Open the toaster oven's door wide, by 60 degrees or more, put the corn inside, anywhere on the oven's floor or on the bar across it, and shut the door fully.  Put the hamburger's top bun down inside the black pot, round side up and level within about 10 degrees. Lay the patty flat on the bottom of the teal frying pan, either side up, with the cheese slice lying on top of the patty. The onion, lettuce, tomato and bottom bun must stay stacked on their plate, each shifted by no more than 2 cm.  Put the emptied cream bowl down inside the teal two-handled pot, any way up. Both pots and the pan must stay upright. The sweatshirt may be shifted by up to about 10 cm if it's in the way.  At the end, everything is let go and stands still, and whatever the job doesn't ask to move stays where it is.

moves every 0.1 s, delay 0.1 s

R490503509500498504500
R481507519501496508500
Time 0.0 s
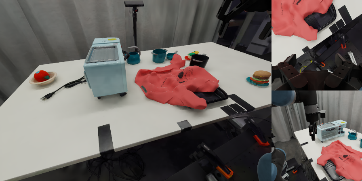C539 R569521329500600500594500466085

R466512533501493515500
R454516545502491520500
R442519556502489525500
R434522564503487528500
R428524570503486530500
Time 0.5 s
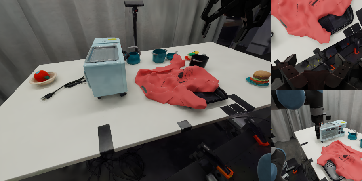C539 R557525341481598501595518474085

R425525573503485532500
R423525574503485533500
R422525574503485533500
R422525574503485533500
R422526574503485533500
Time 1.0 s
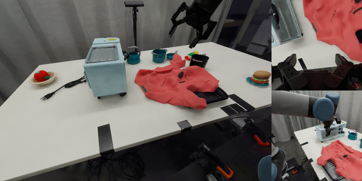C539 R534532363450587498586550489085

R423526574503485533500
R423526574503485533500
R428524569503486531500
R433523565502487529500
R442520555502488525500
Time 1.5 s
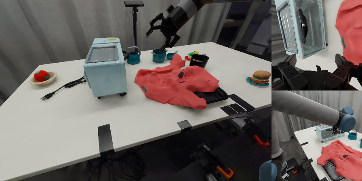C539 R511539385425565491565576503085

R450518548502490522500
R465513533501493516500
R477509520500496510500
R487506510500498506500
R493504504499499503500
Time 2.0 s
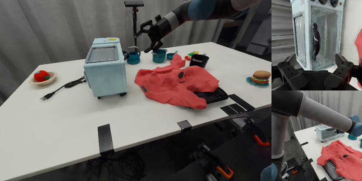C539 R500543397415551486550586509085

R496503501
R498503500
R498502500
hold
hold
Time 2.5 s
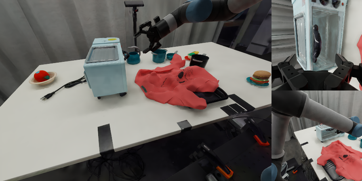C539 R499543397414550485549587508085

hold
hold
hold
R493505499500500499480
R486511499500500499480
R478516499501500499461
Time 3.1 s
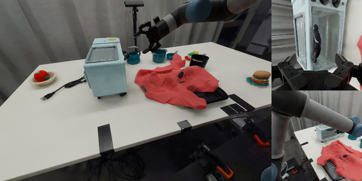C539 R498544397415550485549587508085

R473521499501500500461
R470522498501500500467
R470522498500500500474
R472520497500500500487
R475517496500500500492
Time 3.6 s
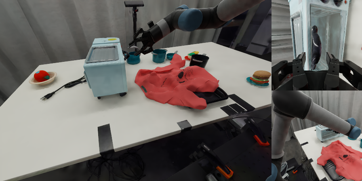C539 R489550397415550485549587509039

R482513497
R488508498
R494505498500500500461
R497503499500500500462
R499502499500500500462
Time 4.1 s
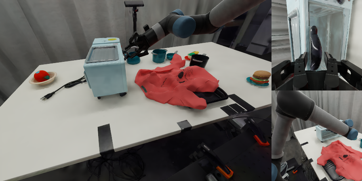C539 R485552396415550485549586509038

R500502499
R500501499500500500476
R500501499500500500478
R499501499500500500478
R499501499500500500478
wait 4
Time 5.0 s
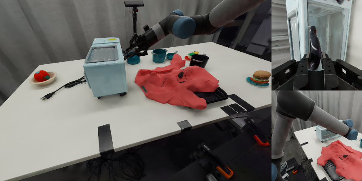C539 R485553396415550485549587508022

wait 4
R508503501499500504490
R517506502499500507490
R525510503498500510490
R532513504498500512490
R534516505498500513490
R534517505498500513490
R528515504498500511517
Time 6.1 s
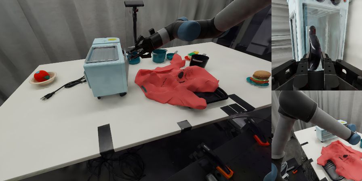C539 R493555398410540484539592507023

R523512503498500509517
R520513502499500504535
R519514502499500501535
R520520503500500494535
R521526503501500489523
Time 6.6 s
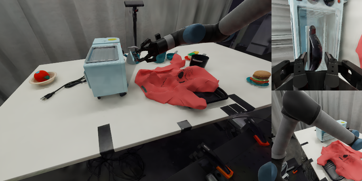C539 R499559399407534484533594506053

R521533503502500484510
R521538504503501481505
R520541504504501480500
R518543504504501479500
R516543503504501480500
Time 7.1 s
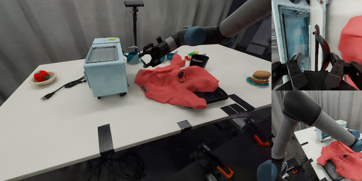C539 R504570400415550485549587509063

R513542502503500480500
R511538502503500482500
R510535502503500484500
R513526502502500487500
R516518503502500491500
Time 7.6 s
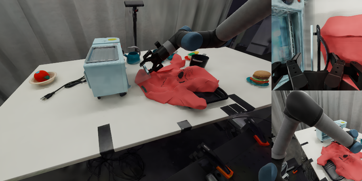C539 R508581400426566487565575511063

R519507503501500494500
R521499503500500497500
R521490503
R521482503
R516483503
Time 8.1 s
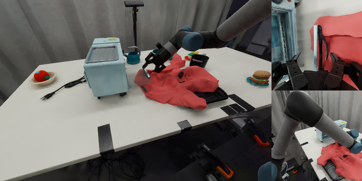C539 R513583401429569487568572511063

R512485503
R508489503
R506492503
R504494503
R503495502
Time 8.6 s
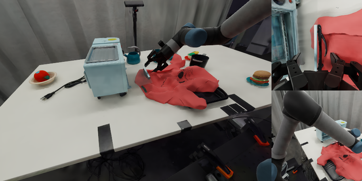C539 R515580401429569487568572511063

R503496502
R502497501
R501499501
hold
hold
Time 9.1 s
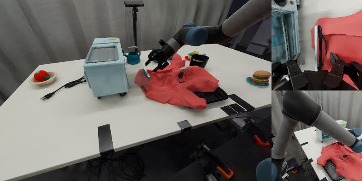C539 R516579402429569487568572512063

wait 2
R509493506502499498500
R518484513504497497500
R535473524507494495500
R548463533510492493500
R563459543512490491500
R573457550514488490500
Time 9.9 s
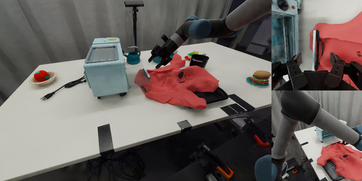C539 R525573408433573489571568520063

R582461555516487489500
R587465559516486488500
R591474561517485488500
R593482562517485487500
R594490563517484487500
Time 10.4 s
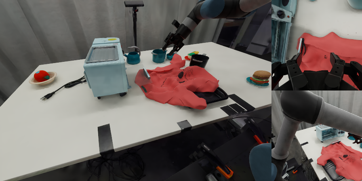C539 R550561426443582494574554541063

R595495564517484487500
R595500564517484487500
R596503564517484487500
R595507564518485487500
R595510564518485487500
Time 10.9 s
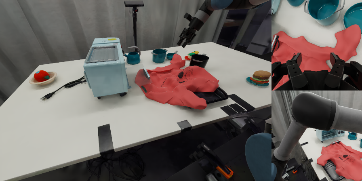C539 R578560446456590502571534561063

R595514564518485487500
R595517565517485487500
R591521562516485488500
R586523559515486489500
R573524550513488490500
